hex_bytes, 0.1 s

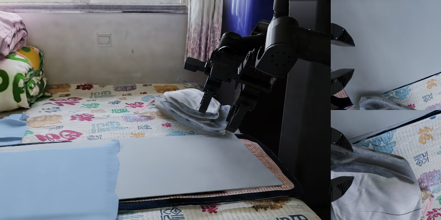R 148 371 1227, -24 88 40, 25 -34 91, 47. L 204 348 961, -26 89 37, 21 -32 92, 44. Camera 494, 0 30 95, 100 0 0

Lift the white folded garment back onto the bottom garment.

81481580B8087F68067C87ED7E880C8027D380C8BE
